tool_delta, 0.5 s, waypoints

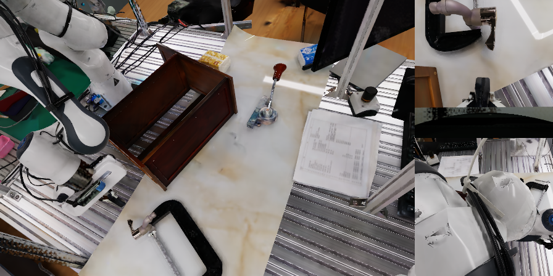R -425 724 240, 34 92 -17, -78 18 -59, 0. Camera 795, -16 84 53, 98 19 0

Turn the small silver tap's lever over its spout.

R516508552501503502500
